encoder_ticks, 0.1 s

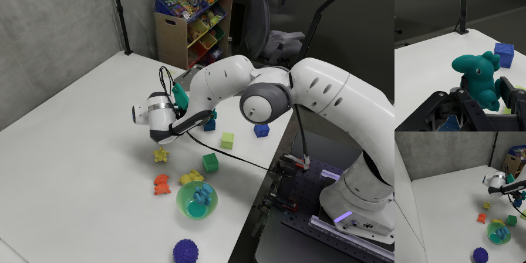R joints -4 76 13 -54 -60 72 -33, 578 -186 142, -57 -75 -34, -79 61 -1, 43. Camera 257 523 892, 32 -58 -75, -88 -47 0
1997,2917,2196,1430,1368,2865,1669,43

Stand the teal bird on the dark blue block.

1982,2859,2183,1297,1290,2964,1579,3
